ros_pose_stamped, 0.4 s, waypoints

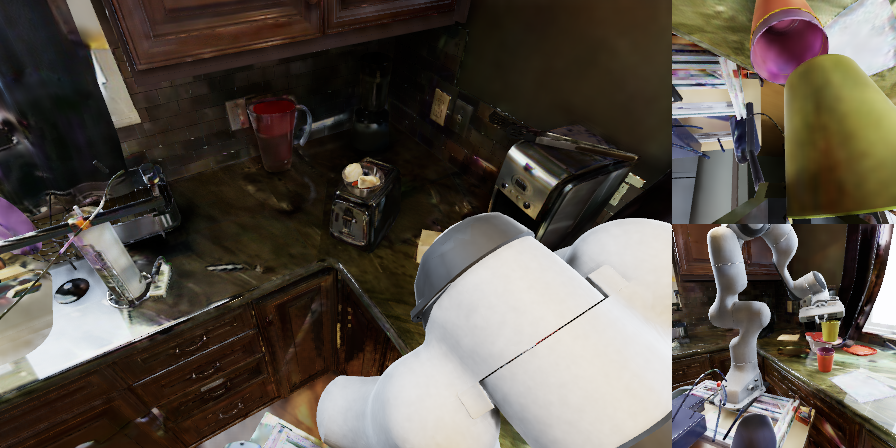R 161 -304 220, -85 -21 -49, 16 -98 14, 3. Camera -190 21 846, 64 30 -70, 43 -90 1
pose: {position: {x: 0.1606, y: -0.3043, z: 0.2197}, orientation: {x: 0.863, y: 0.036, z: -0.494, w: 0.100}}
gripper: {position: 0.0029}

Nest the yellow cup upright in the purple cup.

pose: {position: {x: 0.1587, y: -0.2942, z: 0.2092}, orientation: {x: 0.871, y: 0.049, z: -0.477, w: 0.103}}
gripper: {position: 0.0000}
